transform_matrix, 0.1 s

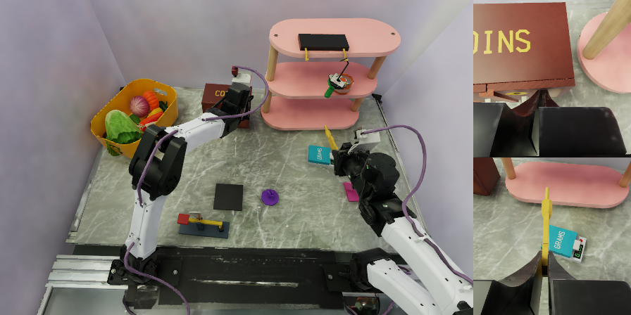R 313 -245 197, 96 16 -21, 16 -99 0, 6. L 541 41 130, 88 -14 -45, -14 -99 3, 0. Camera -144 44 846, 55 1 -83, 2 -100 1
right matrix: 0.209 0.162 0.964 0.313 0.039 -0.987 0.157 -0.245 0.977 0.004 -0.213 0.197; gripper: 0.006
left matrix: 0.454 -0.143 0.880 0.541 -0.039 -0.989 -0.141 0.041 0.890 0.030 -0.454 0.130; gripper: 0.000

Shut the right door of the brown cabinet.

right matrix: 0.209 0.163 0.964 0.313 0.039 -0.987 0.158 -0.244 0.977 0.004 -0.213 0.197; gripper: 0.000
left matrix: 0.470 -0.136 0.872 0.541 -0.052 -0.991 -0.126 0.049 0.881 0.014 -0.473 0.123
